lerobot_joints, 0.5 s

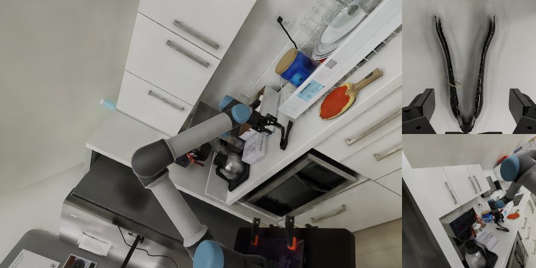R joints -192 -60 97 -127 -90 -9, 640 0 81, 0 0 -100, -5 -100 0, 70. Camera -23 -762 557, 50 85 -15, 32 -35 -88
{"j1.pos": -192.2, "j2.pos": -59.8, "j3.pos": 96.9, "j4.pos": -127.2, "j5.pos": -89.9, "j6.pos": -9.5, "grip.pos": 82}

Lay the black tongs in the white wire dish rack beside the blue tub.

{"j1.pos": -192.0, "j2.pos": -56.4, "j3.pos": 101.9, "j4.pos": -135.7, "j5.pos": -89.9, "j6.pos": -9.8, "grip.pos": 82}
